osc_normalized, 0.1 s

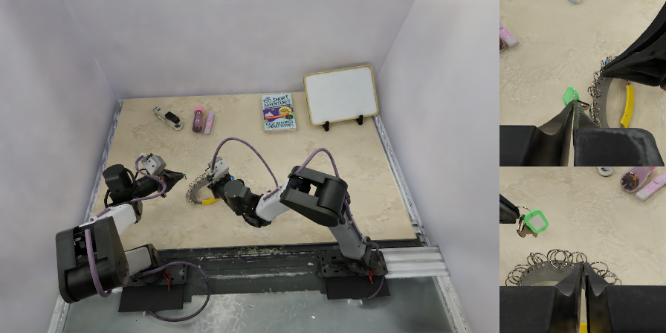R 296 140 85, 78 62 -13, 62 -78 2, 2. L 288 233 119, 62 -76 -19, -78 -63 0, 2. Camera -149 13 879, 52 -2 -86, -4 -100 -1

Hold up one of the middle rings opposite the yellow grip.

[0.000, 0.000, 0.000, 0.000, 0.000, 0.000, 1.00, 0.000, 0.000, 0.000, 0.000, 0.000, 0.000, 1.00]
